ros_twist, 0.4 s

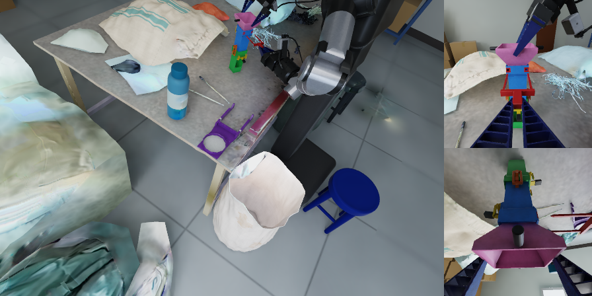R 386 162 288, 15 48 -86, -96 30 0, 92. L 245 207 239, 95 -30 -1, -30 -95 0, 14. Camera -246 1158 868, 29 -51 -81, -72 -67 17

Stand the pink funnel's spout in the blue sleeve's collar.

right_twist: {linear: {x: 0.000, y: 0.000, z: 0.000}, angular: {x: 0.00, y: 0.00, z: 0.00}}
right_gripper: {position: 0.051}
left_twist: {linear: {x: 0.018, y: -0.006, z: 0.001}, angular: {x: 0.02, y: 0.02, z: 0.02}}
left_gripper: {position: 0.000}
